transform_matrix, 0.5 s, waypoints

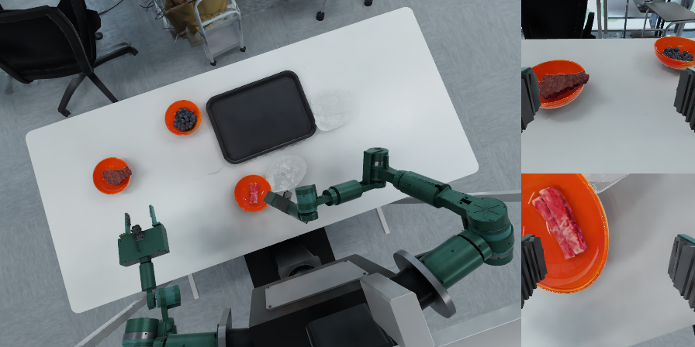R 246 2 115, 23 23 -95, -68 -66 -32, 73. L 362 469 218, 93 -1 -36, -1 -100 0, 80. Camera 247 59 1296, 10 -3 -99, -32 -95 0
right matrix: 0.698 -0.677 0.234 0.246 -0.716 -0.661 0.225 0.002 0.002 -0.325 -0.946 0.115; gripper: 0.073
left matrix: 0.358 -0.008 0.934 0.362 -0.006 -1.000 -0.006 0.469 0.934 -0.004 -0.358 0.218; gripper: 0.080

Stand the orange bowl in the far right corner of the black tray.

right matrix: 0.701 -0.674 0.234 0.254 -0.713 -0.662 0.229 0.012 0.001 -0.327 -0.945 0.080; gripper: 0.050
left matrix: 0.357 -0.008 0.934 0.362 -0.006 -1.000 -0.006 0.469 0.934 -0.003 -0.357 0.218
